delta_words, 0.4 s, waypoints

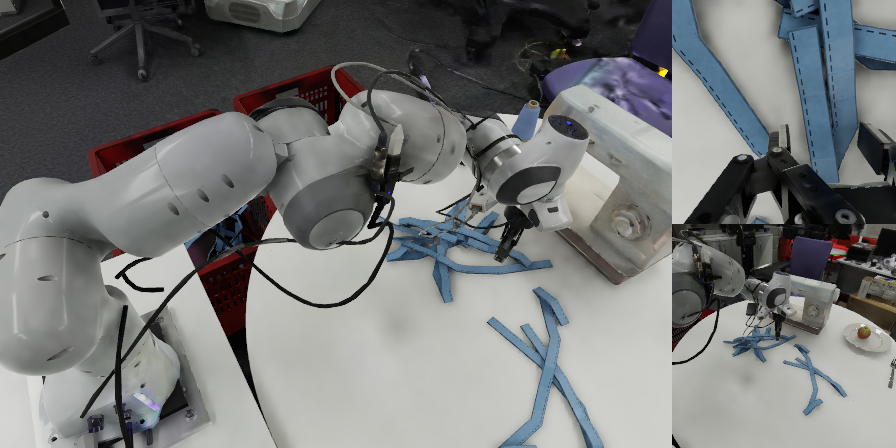R 370 825 610, -3 100 0, 53 1 85, 56. Camera 843, 0 77 64, 100 0 0

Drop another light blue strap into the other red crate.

R right 8 down 5 away 3 cw 1 tipright 2 open 1
